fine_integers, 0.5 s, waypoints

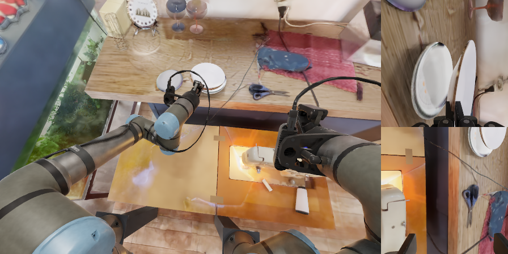R 405 -332 435, 58 -1 -82, 82 0 58, 87. L 660 -80 260, 85 -30 -43, 40 -14 90, 4. Camera 235 -103 843, 36 8 -93, 10 -99 -5
40535,-33185,43459,18723,18620,5885,8727,65997,-7991,25962,17134,12158,7744,446

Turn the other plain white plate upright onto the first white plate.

40546,-33180,43477,18735,18630,5872,8760,69828,-9167,20753,16995,12267,7739,0
